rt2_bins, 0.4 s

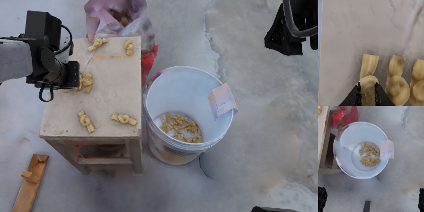R 277 -266 311, 49 3 -87, 3 -100 -1, 94. L 438 170 16, 41 -1 -91, -6 -100 -2, 14. Camera 54 0 553, 46 -12 -88, -13 -99 7

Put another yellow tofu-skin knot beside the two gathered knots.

0 128 128 128 128 128 128 0 128 128 128 128 128 128 221
